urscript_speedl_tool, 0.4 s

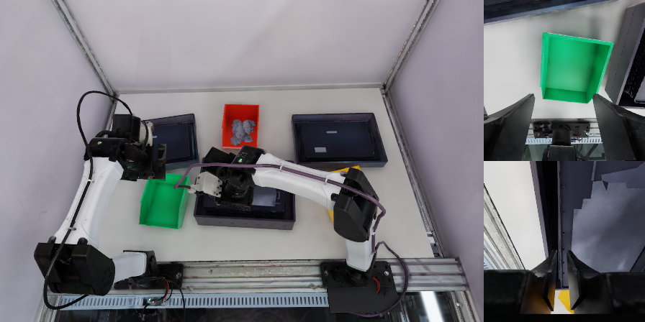R -25 828 352, -21 98 2, 8 0 100, 13. L -299 773 422, 0 92 40, 100 0 0, 79. Camera 953, -3 85 52, 100 3 0

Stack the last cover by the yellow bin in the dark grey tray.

speedl(in_tool([-0.112, 0.064, -0.092, -0.27, 0.14, 0.86]), a=5) # right
rq_move(157) # right
speedl(in_tool([0.000, 0.000, 0.000, 0.00, 0.00, 0.00]), a=5) # left
rq_move(18) # left
